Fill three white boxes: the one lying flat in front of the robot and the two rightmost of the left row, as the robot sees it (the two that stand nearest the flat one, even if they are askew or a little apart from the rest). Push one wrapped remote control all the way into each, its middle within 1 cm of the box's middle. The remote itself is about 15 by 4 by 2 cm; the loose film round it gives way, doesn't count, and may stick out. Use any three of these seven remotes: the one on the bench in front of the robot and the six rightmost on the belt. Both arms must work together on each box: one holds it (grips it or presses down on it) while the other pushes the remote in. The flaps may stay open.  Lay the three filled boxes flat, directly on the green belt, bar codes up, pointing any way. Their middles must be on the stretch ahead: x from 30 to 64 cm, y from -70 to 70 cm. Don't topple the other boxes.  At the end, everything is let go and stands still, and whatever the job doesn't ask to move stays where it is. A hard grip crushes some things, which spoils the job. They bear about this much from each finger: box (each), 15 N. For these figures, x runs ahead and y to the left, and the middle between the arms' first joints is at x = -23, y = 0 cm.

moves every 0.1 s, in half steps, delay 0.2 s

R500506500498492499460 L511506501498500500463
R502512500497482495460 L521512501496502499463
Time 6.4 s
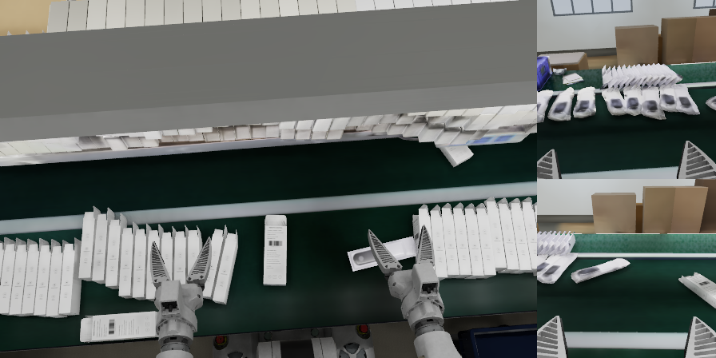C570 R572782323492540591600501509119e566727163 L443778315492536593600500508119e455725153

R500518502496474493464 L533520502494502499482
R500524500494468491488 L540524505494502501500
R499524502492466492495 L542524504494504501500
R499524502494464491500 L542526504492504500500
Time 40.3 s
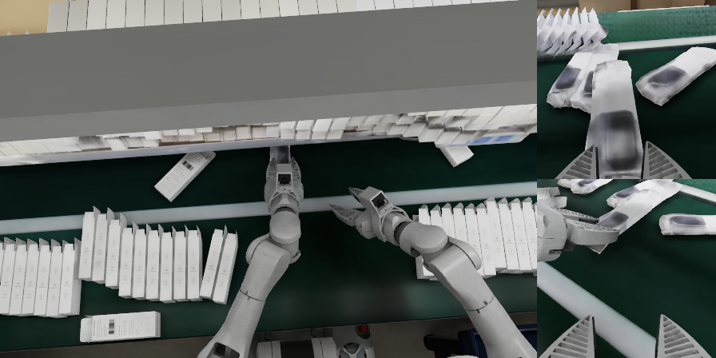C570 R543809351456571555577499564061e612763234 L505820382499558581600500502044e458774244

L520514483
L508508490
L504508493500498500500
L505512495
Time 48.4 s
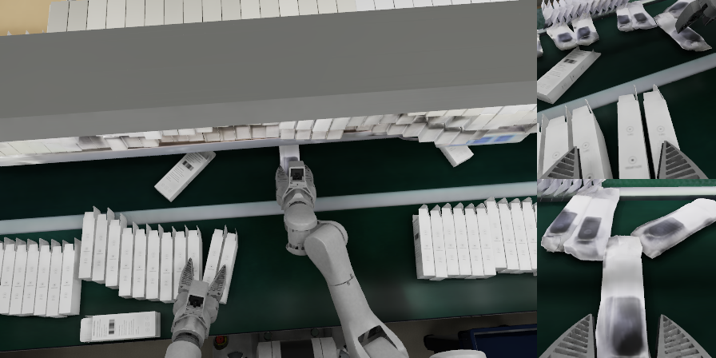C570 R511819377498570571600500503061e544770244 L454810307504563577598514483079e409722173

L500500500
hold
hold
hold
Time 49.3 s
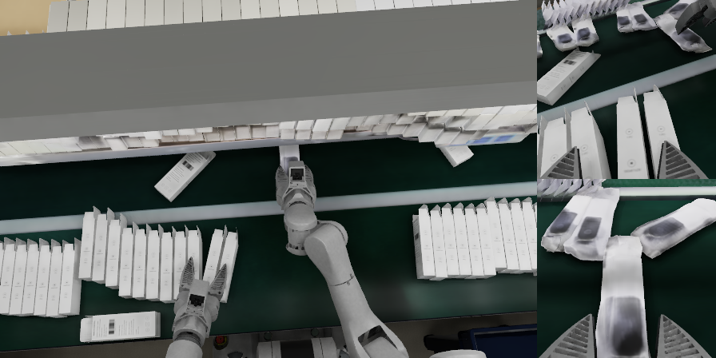C570 R511819377498570571600500503061e544770244 L456809307504563578598513483079e409724174

L545508489
L549512488
L528506495
L521500503
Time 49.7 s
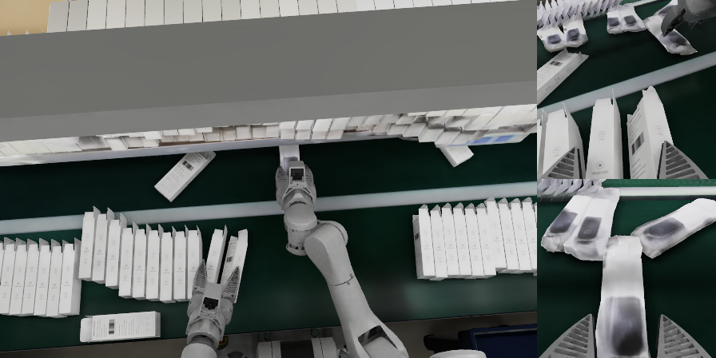C570 R511819377498570571600500503061e544770244 L466811304505564577598513483079e410728176

L529500499
L527498502
L516498504
L514496505
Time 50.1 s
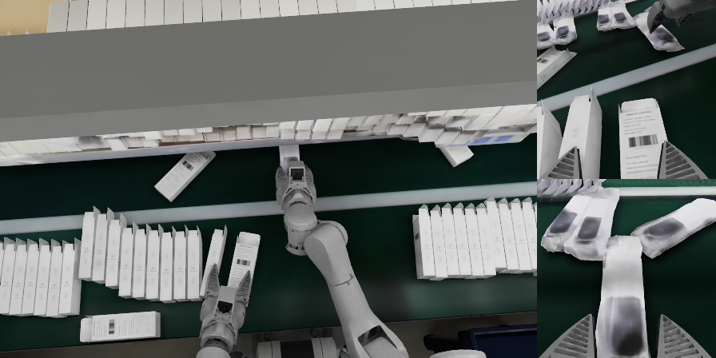C570 R511819377498570571600500503061e544770244 L471812303505564576598513483079e412733178

L513496501
L509496502
L507496504
L507496504
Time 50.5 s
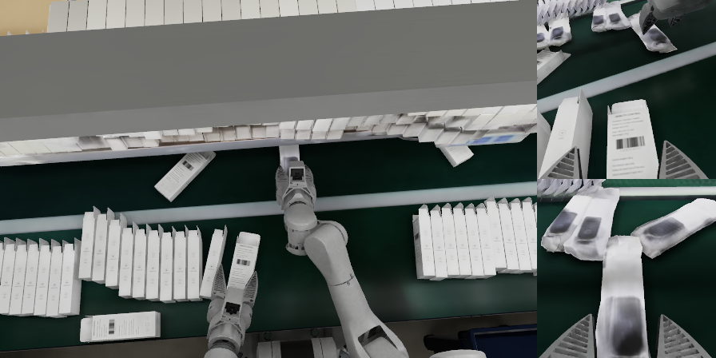C570 R511819377498570571600500503061e544770244 L475812303505564577598513483079e413736179

L507496504
L507496502
L505496503
L501496504
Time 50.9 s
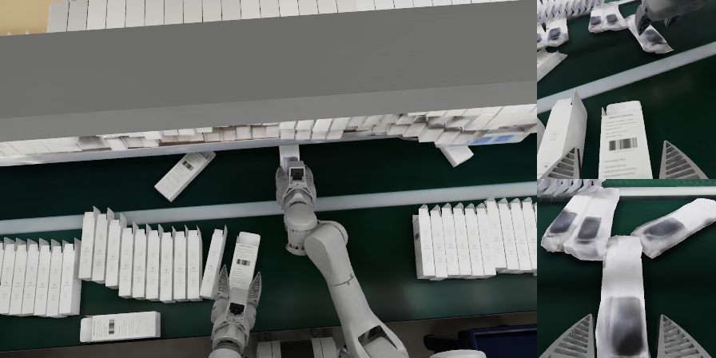C570 R511819377498570571600500503061e544770244 L477812303505564577598513483079e413738179

L497496505
L497496505
L497496503
L499496502
hold
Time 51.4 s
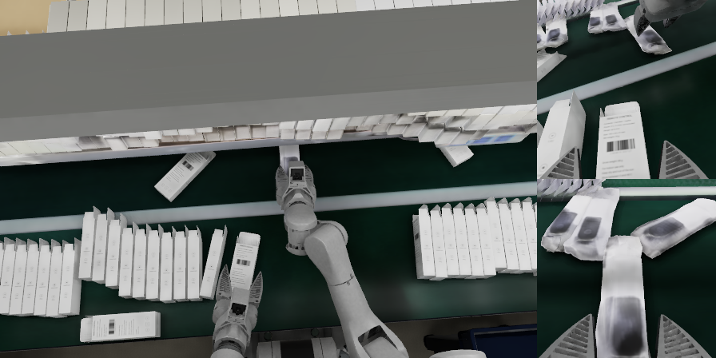C570 R511819377498570571600500503061e544770244 L477812303505564577598514483079e414738180

hold
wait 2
R500504502 L501508504501500494500
R500508502 L500514508500500490500
R500512502 L501520506497500486500
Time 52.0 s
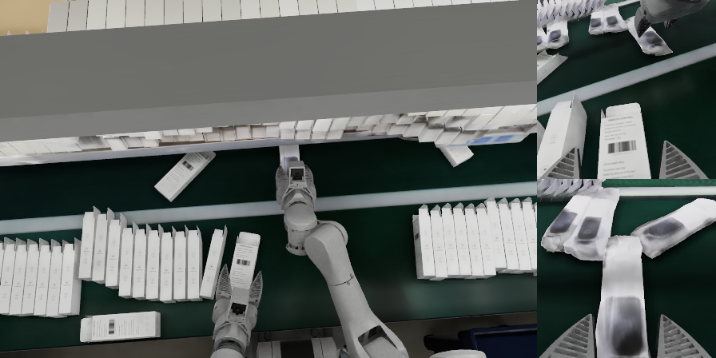C570 R512819377498570571600500503061e545770244 L477812304505563577598513483079e414738179

R499512502500498500500 L501518506497500488500
R498512500 L503516505498500490500
R496512501 L504518507498500492500
R496512501500498500500 L502518510498500492500
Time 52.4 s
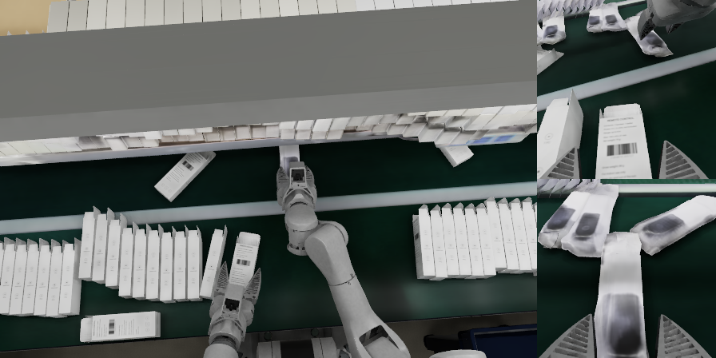C570 R512821377498571571600499504061e546770244 L477815305510564576598506482079e413737179

R496512499 L501516512498500492500
R496510501 L501514512501500494500
R494510501 L503514512
R494512499 L503514512
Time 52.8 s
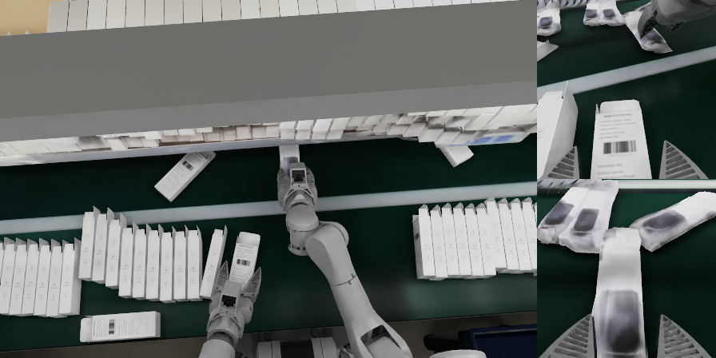C570 R513824377498571571600499504061e547771244 L477819307513564576598501482079e414738180

R494512499 L505514513
R496512501 L505514511
R498508500 L504512509
R498506500 L504510509
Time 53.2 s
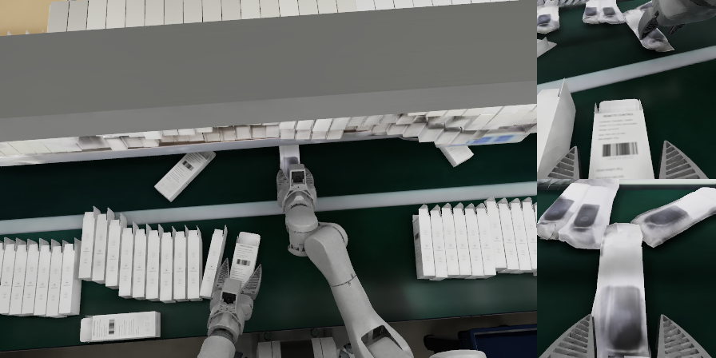C570 R512826377497571570600500504061e547771244 L477822309513564576598501482079e414741181

R496508501 L502508510
R496508501 L502508508
R496506499 L504508507
R496504499 L504506507
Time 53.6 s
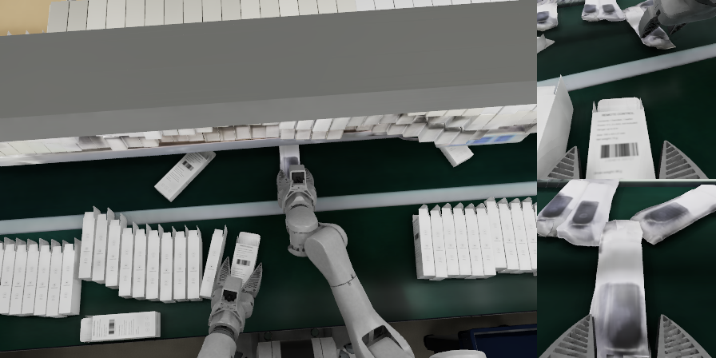C570 R512827377497571570600500504061e548771244 L477824310513564576598501482079e415742183

R496504501 L501502506
R496502501
R496500501
R496500501
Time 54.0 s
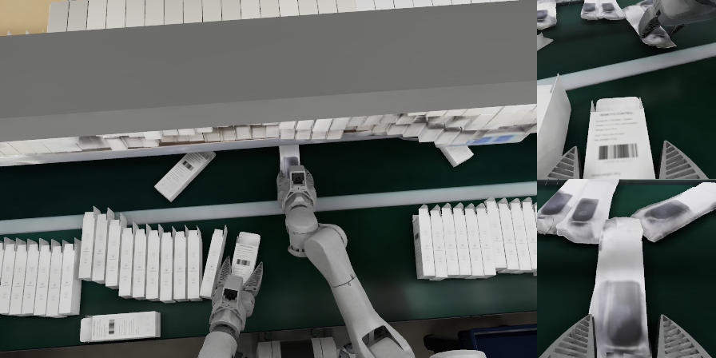C570 R512828377497571570600500504061e548771244 L478825311513564576598501482079e415743183

R496500501
hold
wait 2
R500500500500498500479 L500500500500500498490
R500500500500498500479 L500500500500500500490
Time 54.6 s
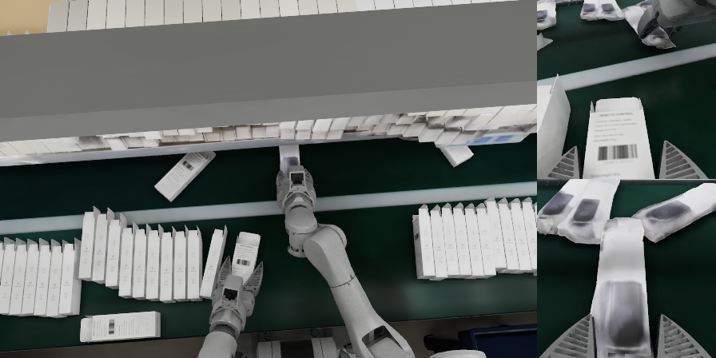C570 R512828377497571571600500504061e548771244 L478825311513564576598501482079e415743183

R500498500500500500491 L501502498498500500495
R498498500500500502494 L501502498
R500498500500500502494
R500498500500500500494
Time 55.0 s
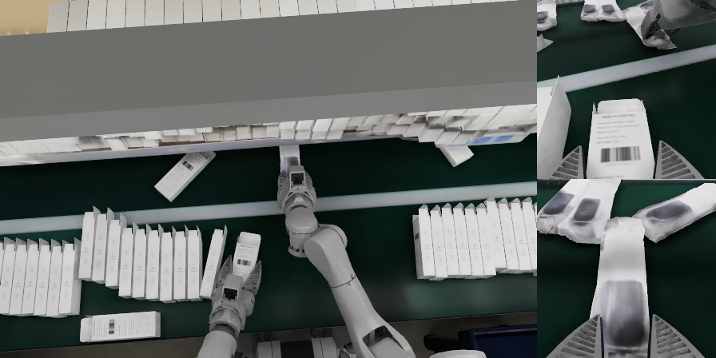C570 R512828377497571571600500505046e548771244 L478824312513564576598501482070e415743183

R500500500498500500504
hold
hold
hold
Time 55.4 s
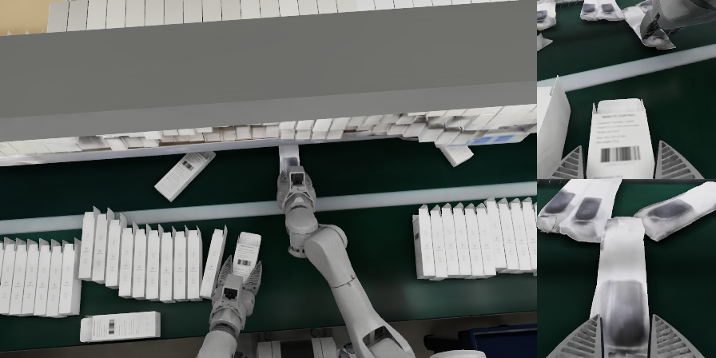C570 R512828377496571570600500505046e548771244 L478824312514564576598500482070e415744184

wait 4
R501474494 L512484499500504500500
R501448487 L524466498500506500500
R507444469500490502500 L525468500502516500500
R517456451500480500500 L522482499502524500500
R523472453500482498500 L517492496500522500500
